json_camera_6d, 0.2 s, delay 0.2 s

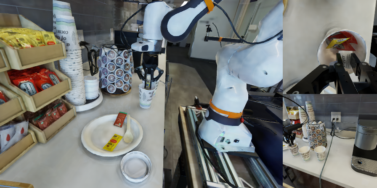R 33 -41 673, -6 89 45, 98 14 -15, 22. Camera 393, 9 -88 -46
{"arm": {"position": [0.033, -0.041, 0.673], "rotation": [0.201, -0.433, 0.879, 0.978, 0.145, -0.152], "gripper": 0.022}}

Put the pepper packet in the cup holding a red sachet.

{"arm": {"position": [0.029, -0.034, 0.679], "rotation": [0.199, -0.429, 0.881, 0.976, 0.169, -0.138], "gripper": 0.000}}
